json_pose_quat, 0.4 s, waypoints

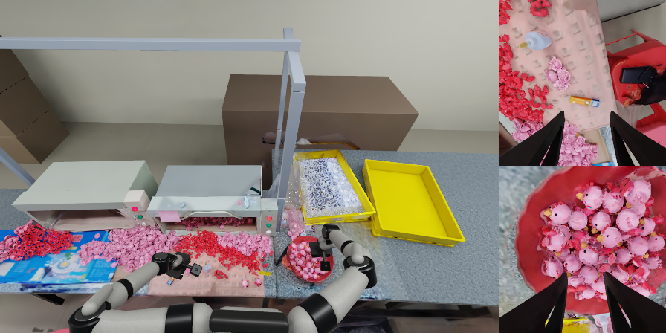R 392 -326 98, 0 -1 -100, -6 100 -1, 40. L 262 325 165, 0 0 -100, -97 25 0, 49. Camera -105 -12 1255, 69 4 -72, 4 -100 -1
{"right": {"position": [0.392, -0.326, 0.098], "rotation": [0.001, -0.028, 1.000, -0.005], "gripper": 0.040}, "left": {"position": [0.262, 0.325, 0.165], "rotation": [0.003, 0.611, -0.792, -0.001], "gripper": 0.049}}

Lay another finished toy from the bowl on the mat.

{"right": {"position": [0.392, -0.323, 0.091], "rotation": [0.000, -0.028, 1.000, 0.000]}, "left": {"gripper": 0.050}}
